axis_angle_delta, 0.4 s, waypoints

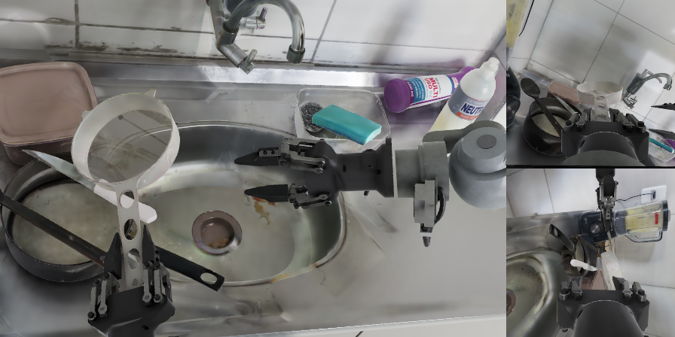R 440 5 343, 23 88 -41, 17 38 91, 62. L 363 157 324, 99 -4 -10, 2 -89 46, 37. Camera -2 203 976, 56 -26 -78, -15 -97 21

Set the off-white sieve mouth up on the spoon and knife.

right position: 0.0 0.0 0.0; gripper: 6.2
left position: -2.4 5.2 -2.3; rotation: 0.95 0.12 0.29 25.7; gripper: 0.0
